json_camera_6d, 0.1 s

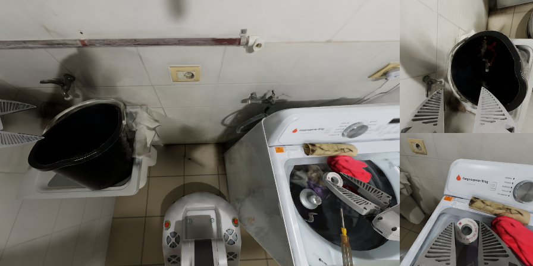R 456 159 458, -27 -41 87, 94 -31 14, 52. L -473 -28 387, -13 -11 99, 12 98 12, 78. Camera 560, 1 -36 -93
{"right": {"position": [0.456, 0.159, 0.458], "rotation": [-0.216, -0.855, -0.471, 0.939, -0.314, 0.139], "gripper": 0.052}, "left": {"position": [-0.473, -0.028, 0.387], "rotation": [0.984, -0.137, 0.118, 0.122, 0.985, 0.122], "gripper": 0.078}}

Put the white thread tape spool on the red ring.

{"right": {"position": [0.466, 0.162, 0.458], "rotation": [-0.211, -0.860, -0.464, 0.942, -0.306, 0.137], "gripper": 0.049}, "left": {"position": [-0.473, -0.028, 0.387], "rotation": [0.984, -0.136, 0.118, 0.121, 0.985, 0.122], "gripper": 0.080}}
